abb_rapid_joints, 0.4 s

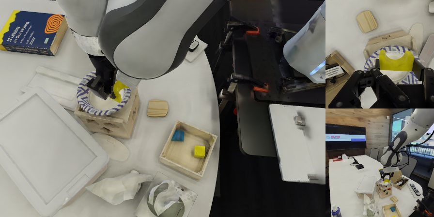R joints 59 28 -39 -129 26 149 23, 518 159 226, 2 -4 -100, 40 92 -3, 61. Camera 385 441 679, 4 -44 -90, -100 -7 -1
MoveAbsJ [58.6,27.6,-38.8,-128.8,26.0,148.6,22.7], vmax, fine, tool0;
g_MoveTo 61.4;

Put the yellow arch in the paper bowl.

MoveAbsJ [47.7,35.1,-33.6,-117.3,29.6,144.6,15.3], vmax, fine, tool0;
g_MoveTo 21.6;
